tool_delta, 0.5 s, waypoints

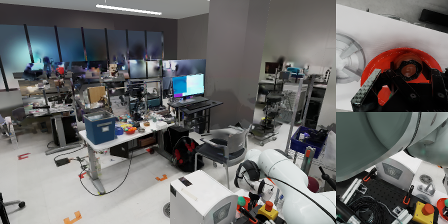R 607 1115 1125, -1 100 -2, -67 -2 -74, 61. Camera 781, 0 31 95, 100 0 0

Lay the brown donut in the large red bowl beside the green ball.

R489487495502498501459
